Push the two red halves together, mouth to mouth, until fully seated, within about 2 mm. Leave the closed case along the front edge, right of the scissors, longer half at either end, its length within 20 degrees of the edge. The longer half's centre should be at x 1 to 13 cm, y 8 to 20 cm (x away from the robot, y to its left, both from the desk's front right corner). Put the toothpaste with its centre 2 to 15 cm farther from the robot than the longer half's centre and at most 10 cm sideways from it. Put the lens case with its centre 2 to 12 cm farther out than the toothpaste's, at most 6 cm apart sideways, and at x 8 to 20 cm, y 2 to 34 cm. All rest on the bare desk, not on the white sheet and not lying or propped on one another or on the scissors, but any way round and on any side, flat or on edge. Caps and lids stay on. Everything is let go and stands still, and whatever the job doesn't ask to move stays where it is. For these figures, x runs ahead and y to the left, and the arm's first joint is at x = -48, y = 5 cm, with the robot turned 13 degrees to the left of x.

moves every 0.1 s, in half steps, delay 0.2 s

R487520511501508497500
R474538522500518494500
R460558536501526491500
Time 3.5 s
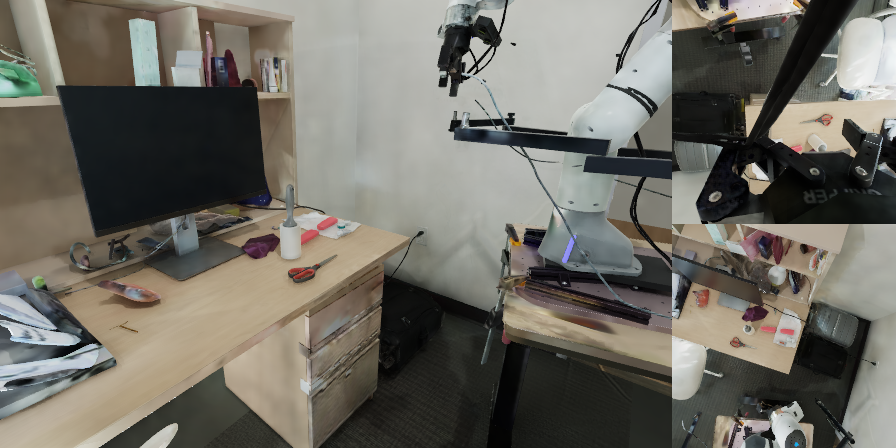C521 R576507525486596475443472423088e677444465

R449572547500532489500
R444578551502534489500
R442580551502536489500
R442578551502538489500
R443576549500538489500
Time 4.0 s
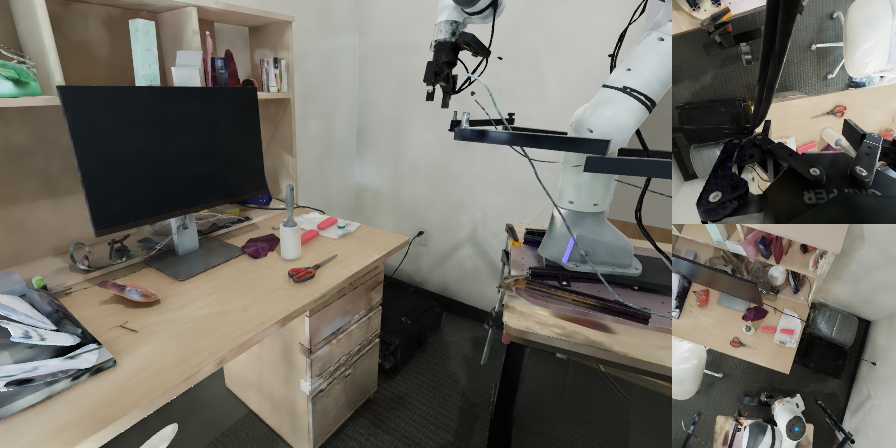C521 R571516530487597477433475431088e671442468

R456554538500530494500
R454552538500530494500
R449550542502532493500
R443556549502536493500
R451542541500528496500
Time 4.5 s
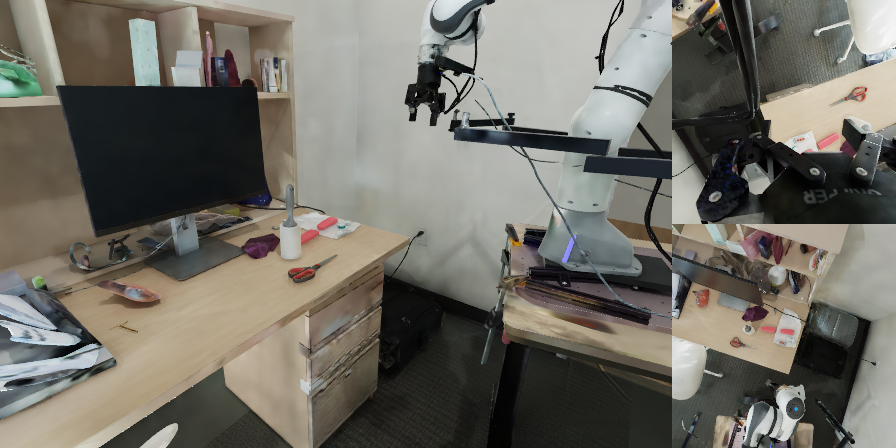C521 R563530537490597480419480445088e659440474

R448548543500528494500
R445552548502532493500
R438560553502536493500
R448546543502528495500
R446550545500528496500
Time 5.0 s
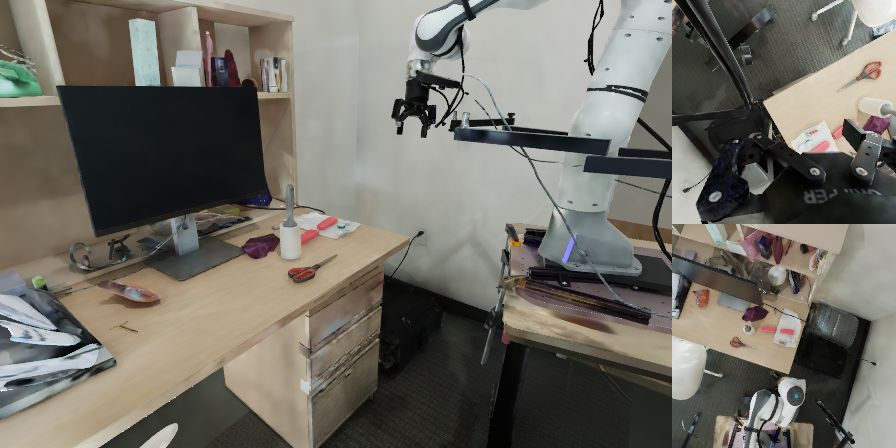C521 R556541544491598483409485461088e648440479

R443554549502530495500
R438560553502536495500
R448548543500528496500
R446552544500528496500
R443554547500532496500
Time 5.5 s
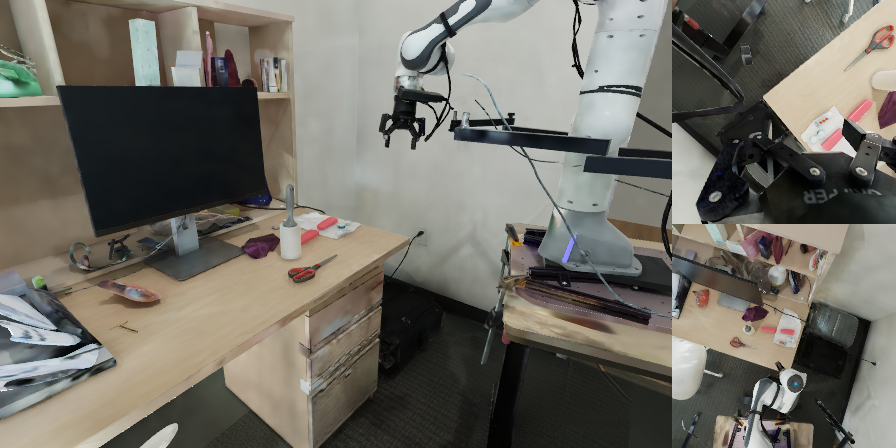C521 R548552551493599486403490477088e637442485

R437562553502536495500
R446548544503528497500
R442554545503528497500
R440556546503532497500
R433564550503536497500
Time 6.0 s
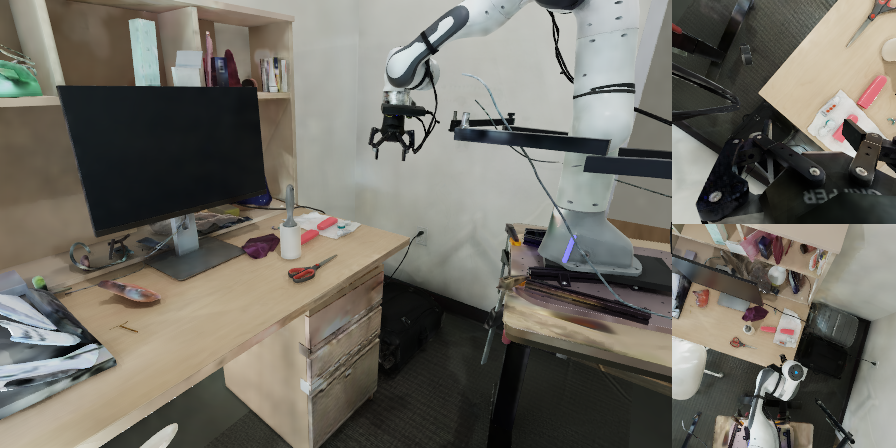C521 R542563557495599489400494494088e625446491

R442550540501528497500
R441556543501528497500
R438558544503532497500
R433564550503536497500
R442552540503528497500
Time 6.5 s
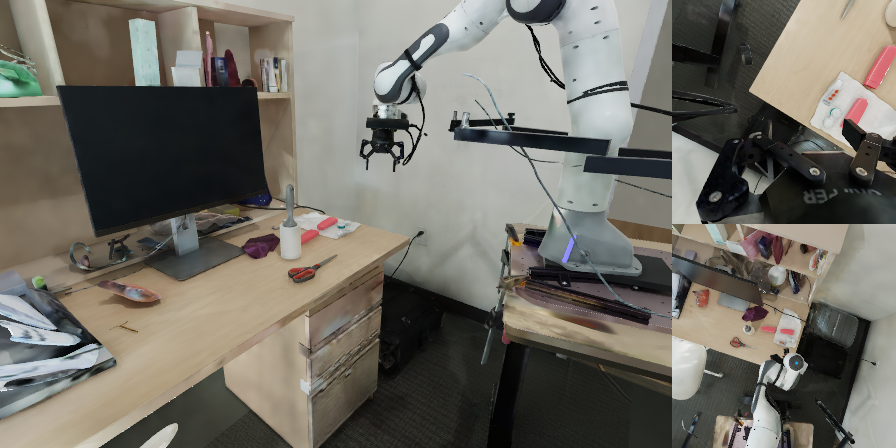C521 R535573564496600491401497511088e615453497

R440556546504528499500
R440558550506532498500
R435564554506536498500
R445552546506528498500
R443556547506528498500
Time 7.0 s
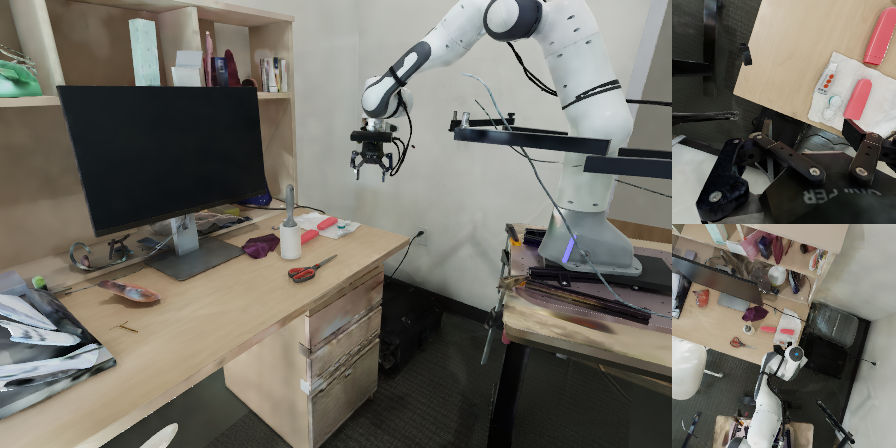C521 R527584570497600493404500529088e605461502

R440560550506530498500
R435564554506534498500
R445552546506528498500
R446552544506526498500
R449546540504524499500
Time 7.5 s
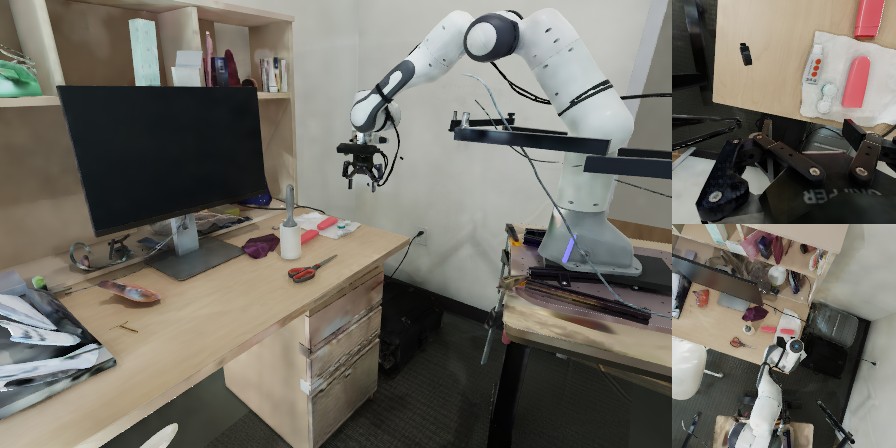C521 R520595576499600496411501545088e597472506

R452538537504522500500
R457534535502520499500
R464528528502518499500
R469520524502514499500
R473516519501512497500
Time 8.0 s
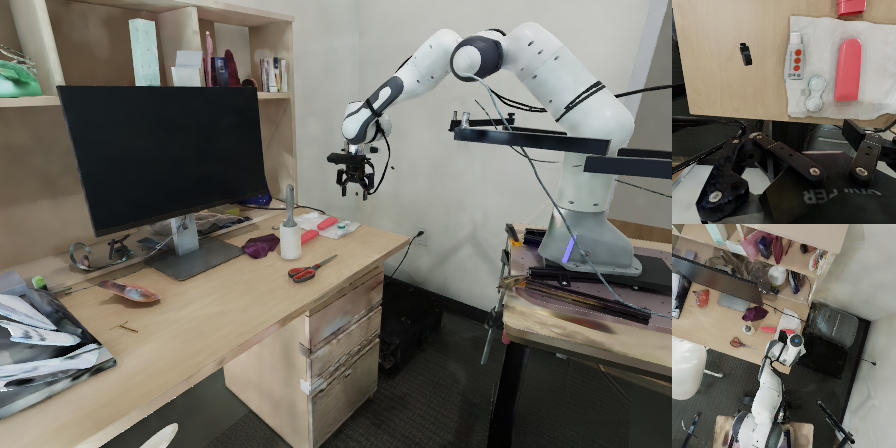C521 R514603582500600499417500556088e591482509

R476512515499512498500
R479510512499512498500
R481510511499512498500
R481512511499510498500
R484508508499508498500
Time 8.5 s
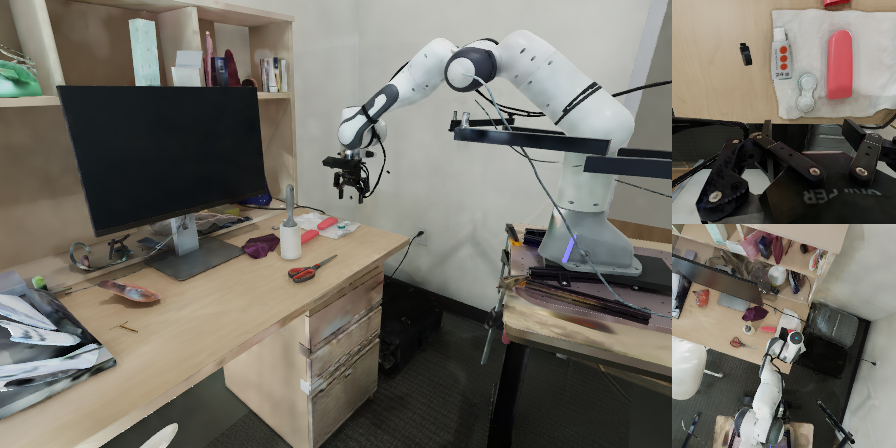C521 R511607584500600500420499560088e588487510

R488504507497506499500
R489500504497506499500
R491496503497504499500
R492496501
R494496500
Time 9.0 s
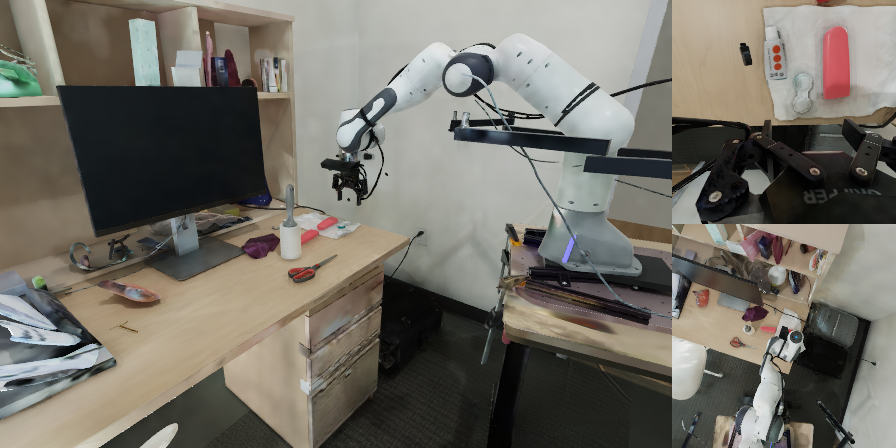C521 R509609586499600501422499562088e587490511

R494496500
R496498501
hold
hold
hold
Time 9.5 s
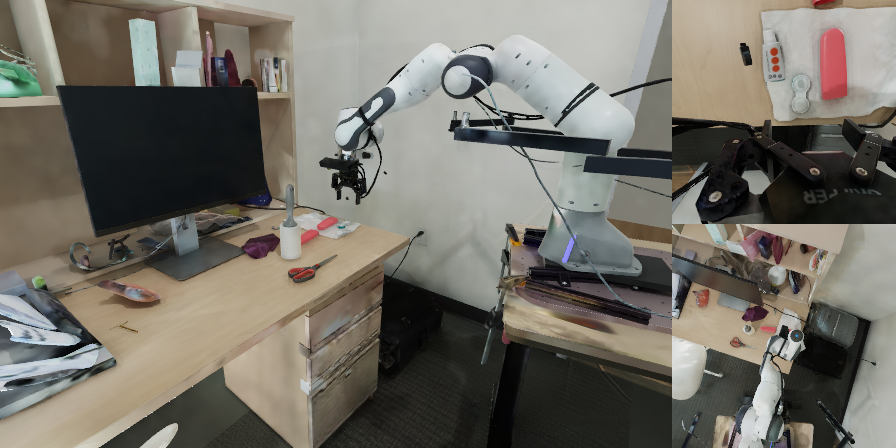C521 R509608586500600500423500563088e587491511

hold
hold
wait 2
R499516498500500500483
R497534497500500500483
R495552498500498500467
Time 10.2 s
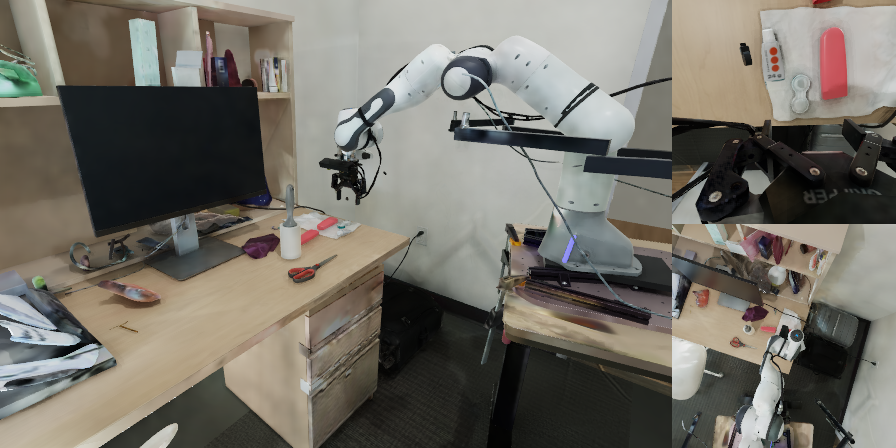C521 R509608586500600500423500564088e587491511

R493564498500498500477
R490564502501498502483
R487558505501498504493
R484542508502498506500
R482530509504498505500
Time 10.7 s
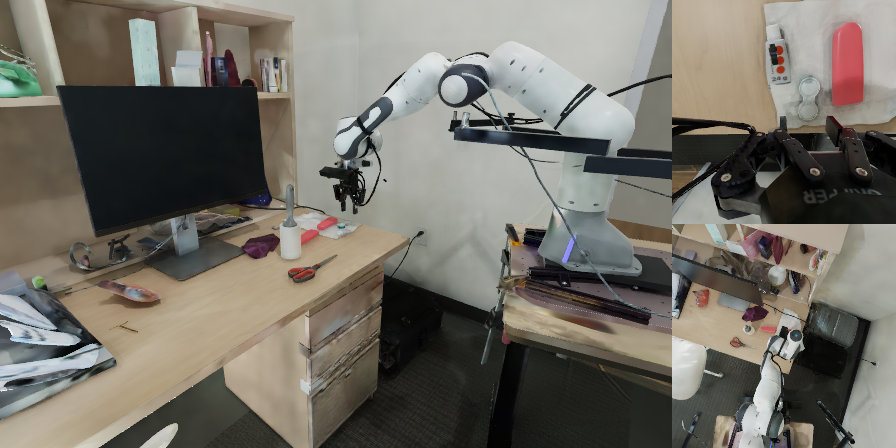C521 R510617585503600498423503563053e585496511

R485522510503498508500
R485520510503498508500
R486520509503500508500
R486522509503500508500
R486524509503500508500
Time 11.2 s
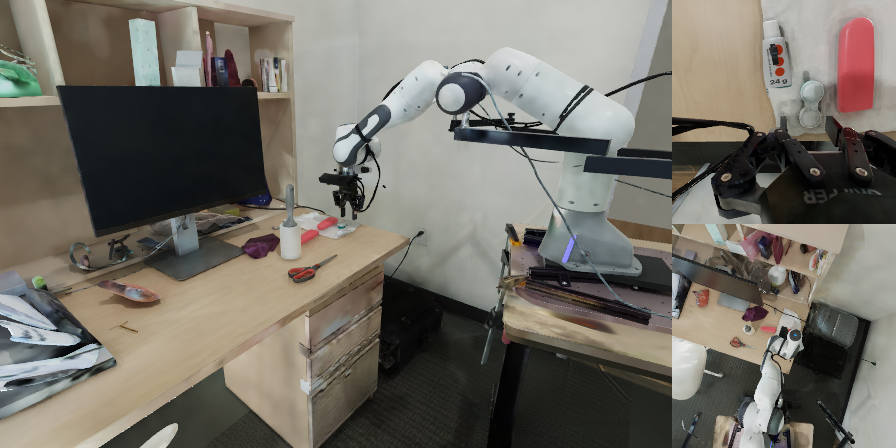C521 R509621584503600499423504563053e584500512

R488524509503500508500
R488526509502498506500
R488520509502498506500
R486514509503500508500
R486508509503500508500
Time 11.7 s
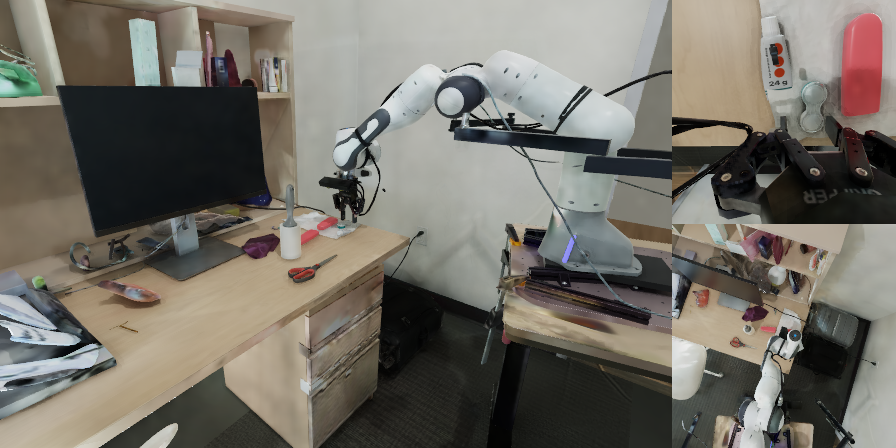C521 R509625584504600499423503563053e583502512

R488504509503500508500
R488504509503500508500
R488504509501500508500
R492504507
R498504505
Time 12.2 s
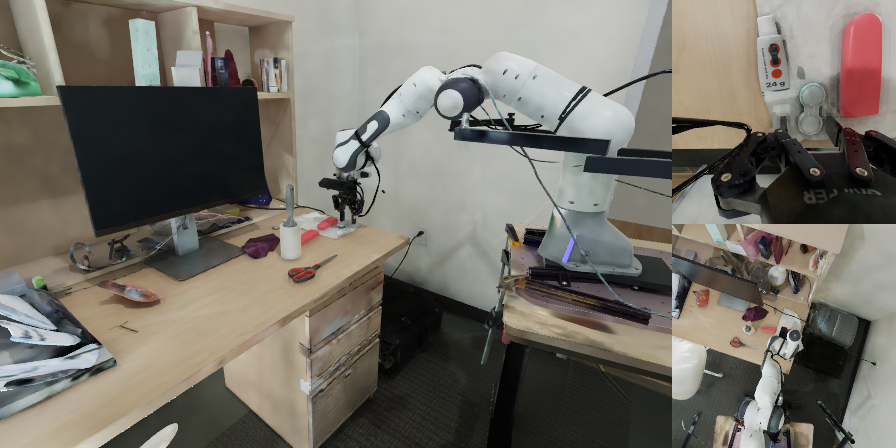C521 R508626585502600500422502563053e583503512

hold
hold
hold
hold
hold
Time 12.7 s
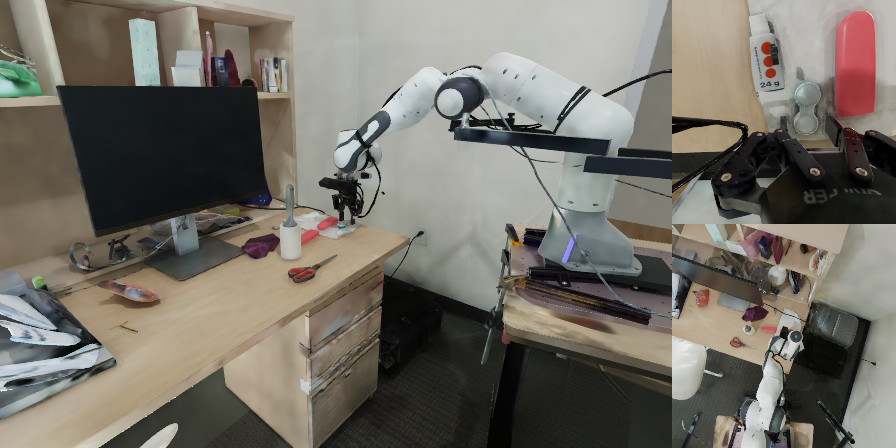C521 R508626586500600499423500564053e584504514

hold
hold
R502498499501500497460
R502498499501500497460
R502498499501500497460
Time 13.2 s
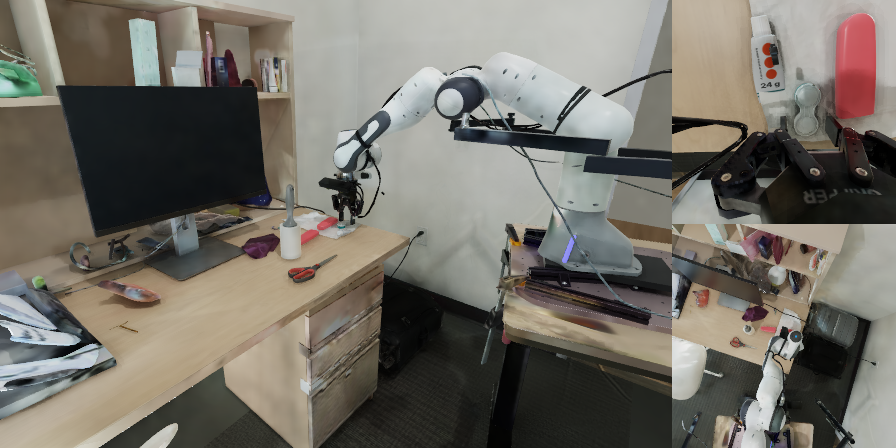C521 R508627586500600499422500563053e584504514

R502498499501500497460
R502498499501500497467
R502498499501500497471
R503498501501500497471
R503498501501500497471
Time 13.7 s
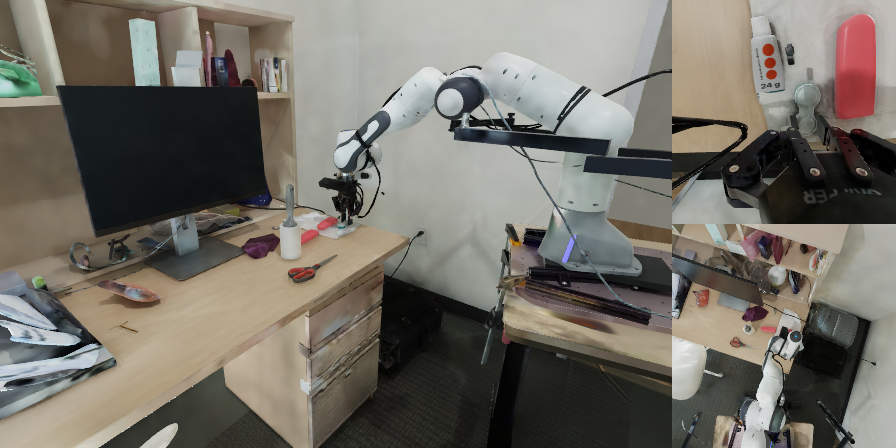C521 R507627586500600499422500563029e584504513

R504500500
R504500500
R504500500
hold
hold
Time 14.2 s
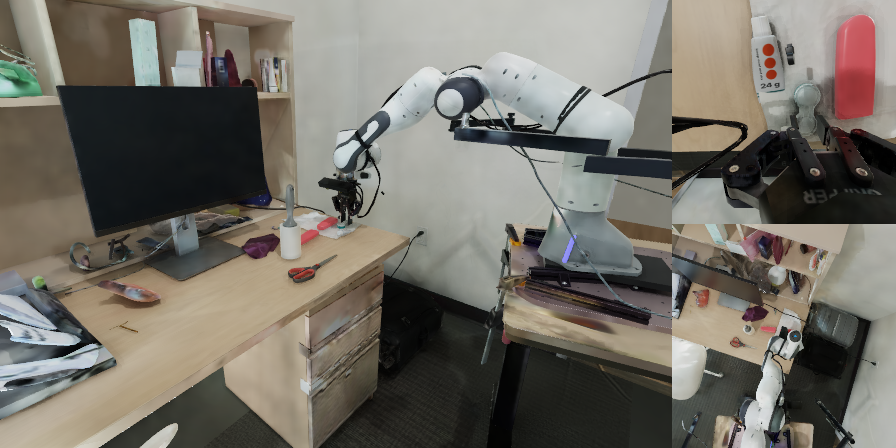C521 R507626586500600500422500562029e584504513

hold
hold
hold
hold
hold
hold
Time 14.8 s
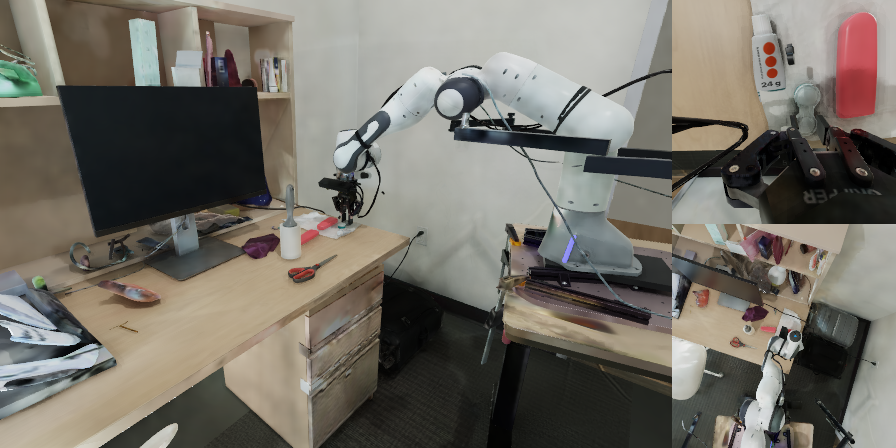C521 R508626586501600500422500563029e584503513

R500476500
R500454500
R515430490
R532410477
R561426458
R587448440
R597470434
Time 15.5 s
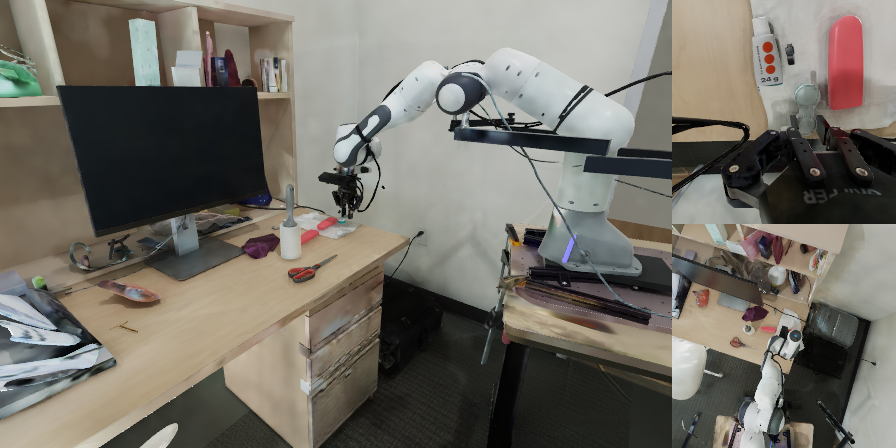C521 R508620586501600501422500563029e584499512

R601488433
R599494433500496504490
R583494442500494506490
R562506454500494506490
R542514463500496506490
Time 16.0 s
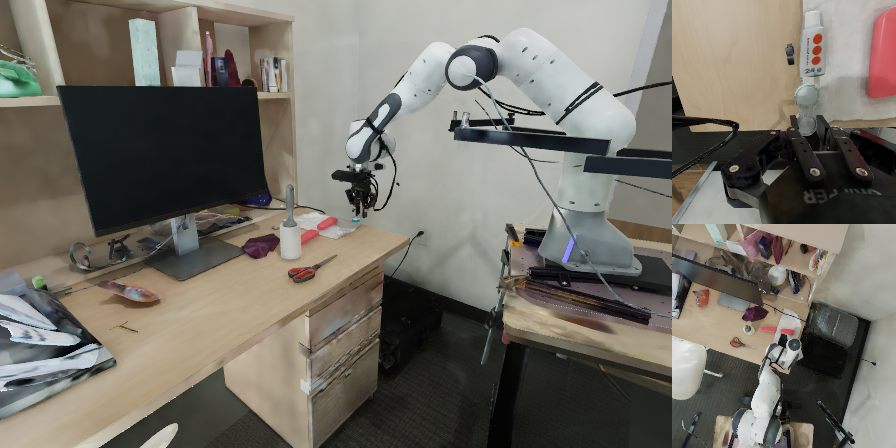C521 R523617578503600499424503565029e588485507

R526522471501496508490
R511524479501496508490
R503522484502496510490
R498520490502496510490
R495518493502496510490
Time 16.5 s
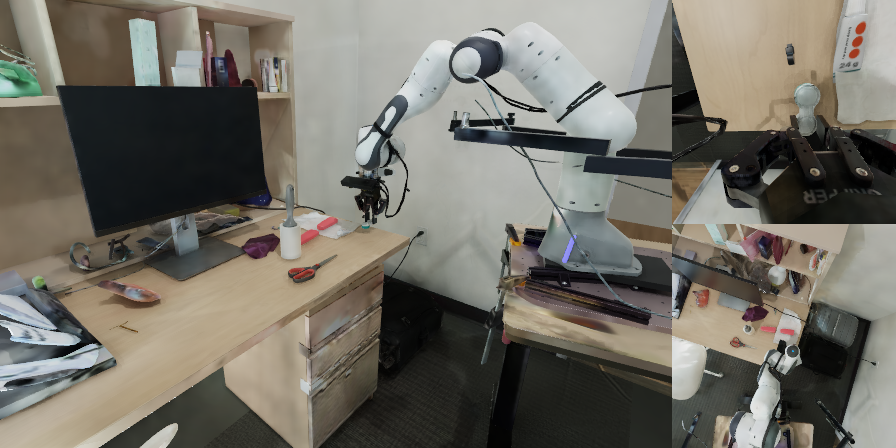C521 R530621574505600500423504564029e589482506

R494520496499498509490
R494520496499498509490
R493522498499498509490
R489522500502496510490
R488518502502496510490
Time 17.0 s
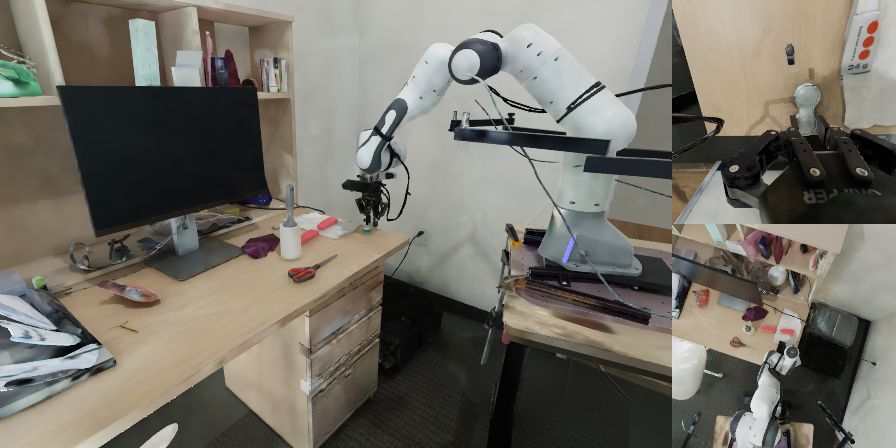C521 R531624573505600500423504564029e589483506

R488512502502496510490
R488508502500498511490
R488504502500498511490
R488502502500498511490
R488502502499498509490
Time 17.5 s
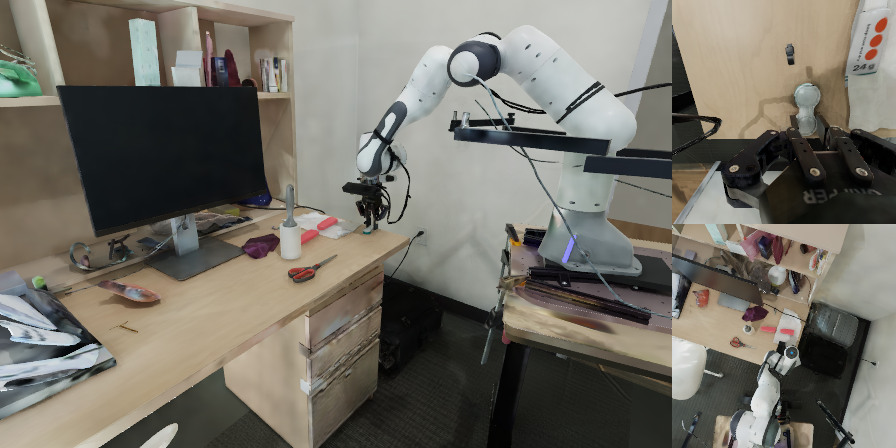C521 R531626572505600500423504564029e588484506

R492504501500498506490
R496504501
hold
hold
hold
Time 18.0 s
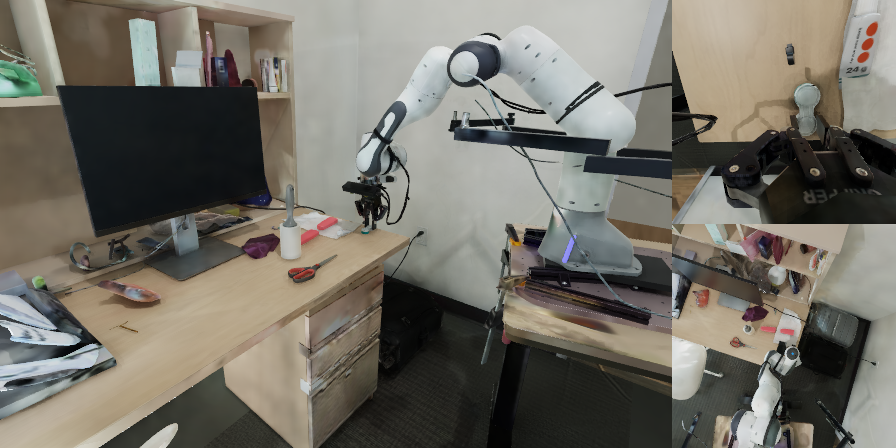C521 R530627573501600500423501563029e588484507

hold
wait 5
R503500497500500500514
R503498497500500500511
R503498497500500500511
R501498497500500500506
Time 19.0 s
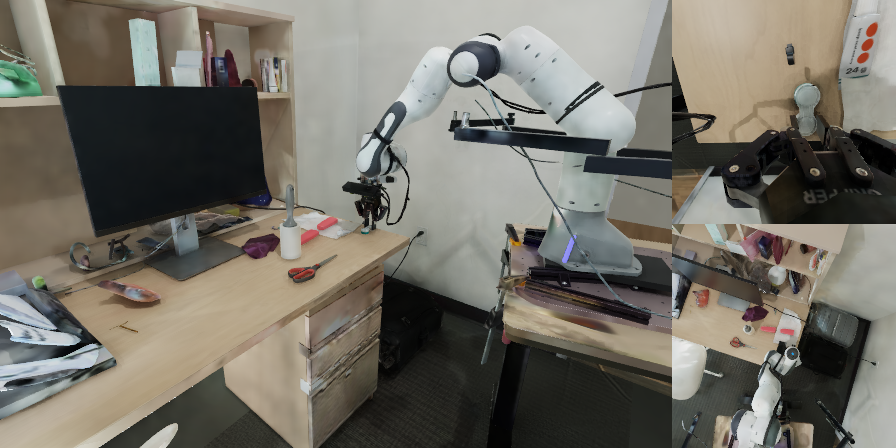C521 R530627573501600500422500563032e588484507

R498496501
R496494501
R496494501
R496494501
R498494501
R498494501
R497496499
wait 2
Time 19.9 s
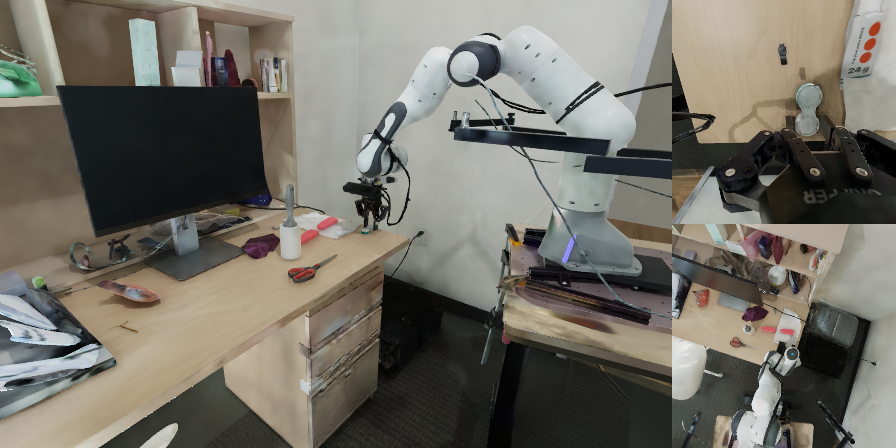C521 R530627573500600500422500563040e588484507

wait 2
R502478499
R502454499
R484430491500498500500
R469412480499496498500
R451426465497494497507
R438446459498494494507
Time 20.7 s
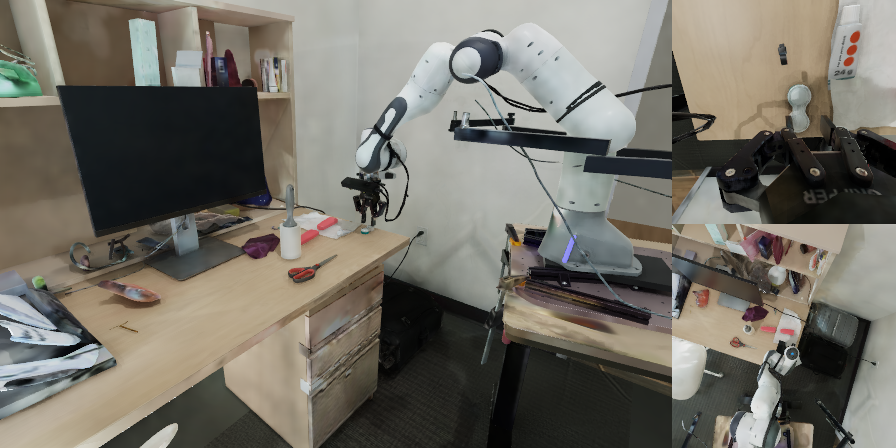C521 R527621573498600501422498563040e589482506

R435468462499494492505
R439486474501496491500
R448496485501498491500
R458502496503498490500
R465508504503500490500
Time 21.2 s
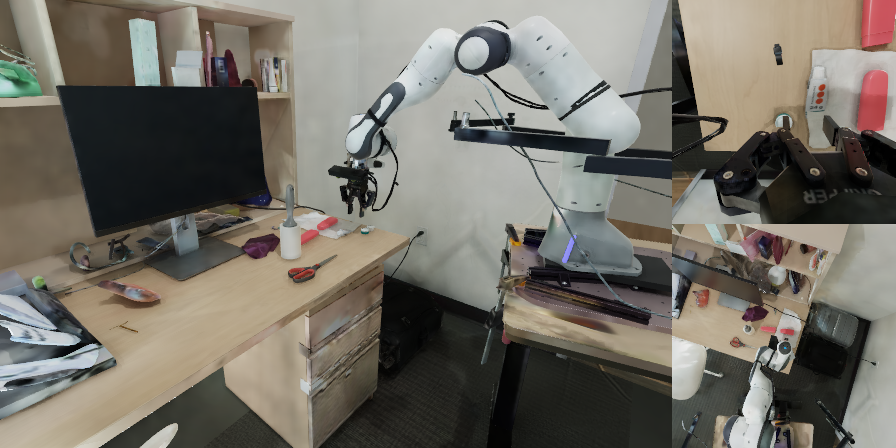C521 R514611564496600499419498558047e589478501

R470510507503500490500
R480512510503500490500
R485512510503500490506
R485512510503502490506
R485512510504502492500
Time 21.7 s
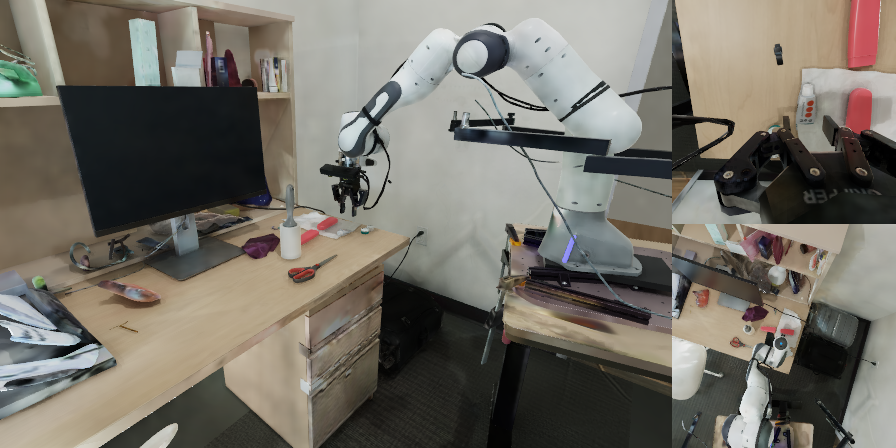C521 R508609561497600498417498556047e587479499

R484510508504502492500
R483510506504500492500
R488512507503502490500
R491512510503502490500
R496514512503502490500
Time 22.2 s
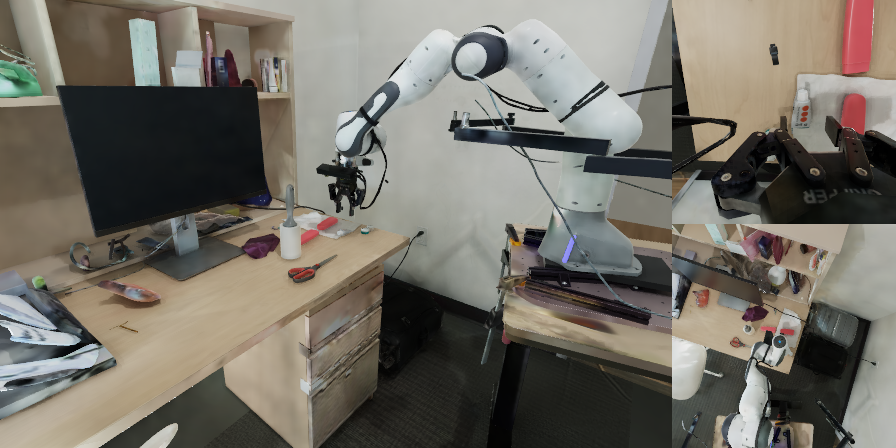C521 R505609561497600498417498556053e586480499

R499514513504502492500
R501514515504502492500
R501514515504502492500
R500512513504502492500
R500508511
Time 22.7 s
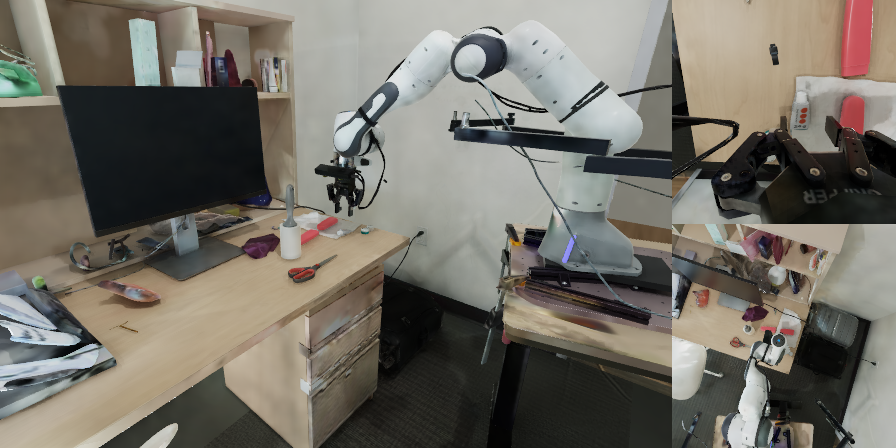C521 R504609560498600499417499556053e586481499

R498504507
hold
hold
R501496497
R501496497
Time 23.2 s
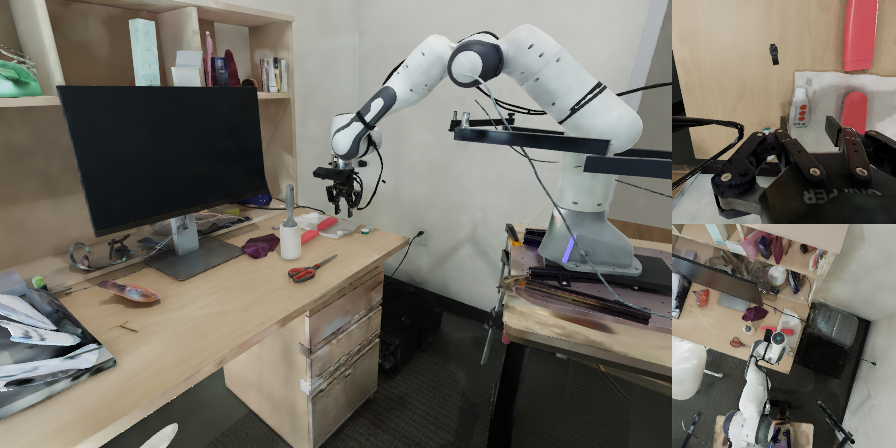C521 R504611562501600500417501556053e584484499

R503498497
R503498497
R503498497
R503498497
R503498497
R503498497
R503522497
R505542496498498501500
R503544497
R501554497
R493554498500496504500
R487548500500496506500
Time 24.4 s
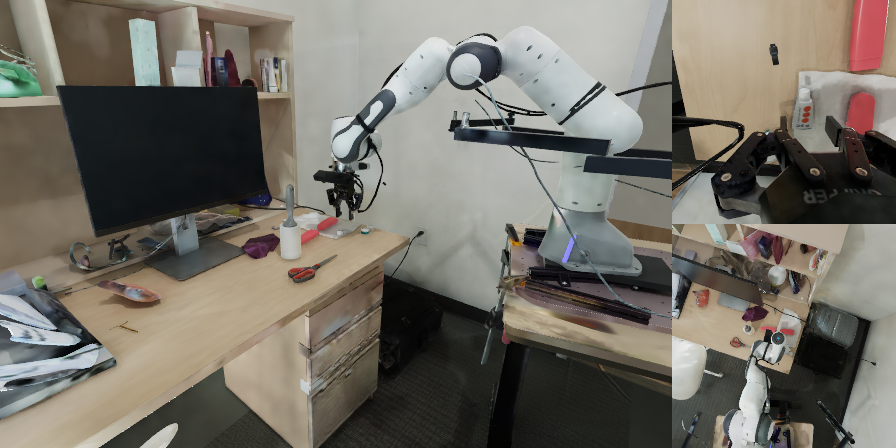C521 R505613562502600500417502556053e584485499

R482542504501496508500
R479538508501496508500
R477532508501496508500
R476530509502498510500
R476530509502498510500
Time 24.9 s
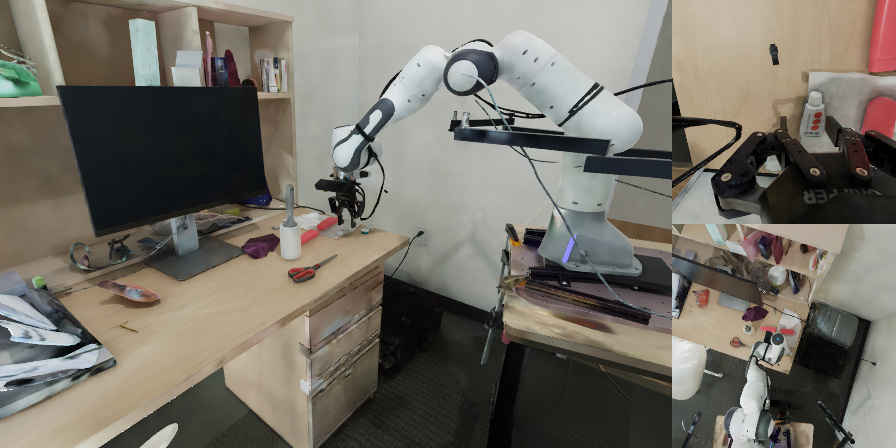C521 R507621560505600500417504556053e582489500

R477530508500498511500
R477530508499498509500
R477528506499498509500
R476524509500498511500
R476518509500498511500
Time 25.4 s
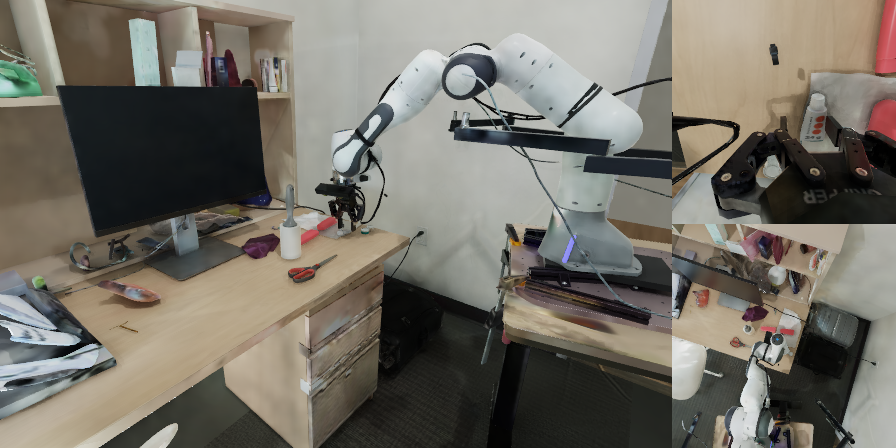C521 R507624561505600500417504555053e581491500

R477514508500498511500
R477512506497498510500
R477512506497498510500
R477512506497498510500
R481512507499498509500
